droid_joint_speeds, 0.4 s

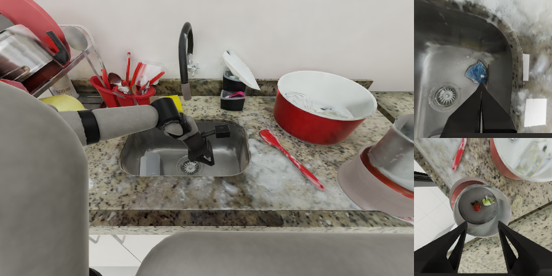R joints -75 100 -60 -108 18 31 -81, 373 -451 235, 6 10 -99, 84 -54 0, 59. L joints -51 46 -66 -105 27 38 -48, 438 48 -17, -12 -50 -86, -98 -9 20, 0. Torso joints 639. Base. Camera 63 60 476, 71 0 -71, 1 -100 0

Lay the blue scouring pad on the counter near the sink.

[0.00, 0.00, 0.00, 0.00, 0.00, 0.00, 0.00, 0.34, 0.43, -0.69, 0.14, 1.08, -0.29, -0.43, -0.72, 1.00, 0.000, 0.000, 0.000, 0.000]
